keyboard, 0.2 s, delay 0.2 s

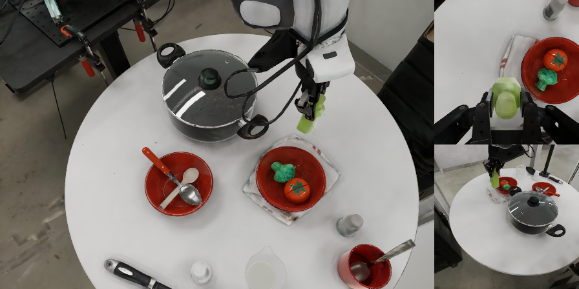R 208 589 391, 21 97 -12, -55 2 -83, 36. Camera 774, -1 89 46, 100 1 0

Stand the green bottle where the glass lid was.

> d15 f4 w15 q1 x36
